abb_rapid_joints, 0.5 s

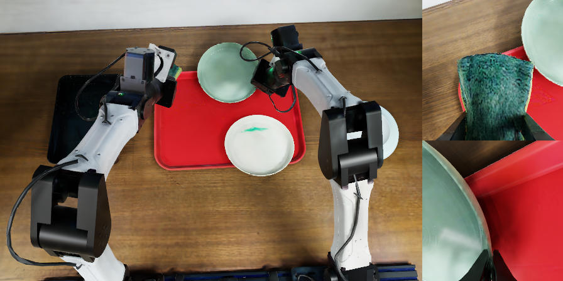R joints 10 136 107 -40 -14 39, 528 -116 31, 30 30 -90, -34 -85 -40, 3. L joints -12 106 74 -15 4 8, 487 137 136, 65 -21 -73, -34 -94 -3, 35. Camera 24 33 901, 36 -1 -93, -4 -100 -1
T_ROB_R: MoveAbsJ [9.7,136.2,107.3,-40.0,-14.3,38.9], vmax, fine, tool0;
T_ROB_R: g_MoveTo 3.5;
T_ROB_L: MoveAbsJ [-11.8,105.5,74.2,-14.7,4.3,8.4], vmax, fine, tool0;
T_ROB_L: g_MoveTo 35.4;

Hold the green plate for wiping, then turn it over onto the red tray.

T_ROB_R: g_MoveTo 0.0;
T_ROB_L: MoveAbsJ [9.4,90.9,60.9,-22.6,17.3,23.0], vmax, fine, tool0;
T_ROB_L: g_MoveTo 28.5;
